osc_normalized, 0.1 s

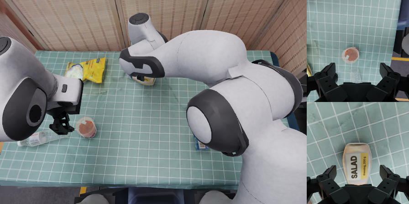R 616 28 81, -2 -1 -100, -93 36 1, 85. L 322 256 297, -2 1 -100, -100 0 2, 85. Camera 130 -15 850, 39 1 -92, -3 -100 -2

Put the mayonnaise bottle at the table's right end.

[-0.001, -0.001, -0.040, 0.000, 0.000, 0.000, -0.99, 0.000, 0.000, 0.000, 0.000, 0.000, 0.000, -1.00]
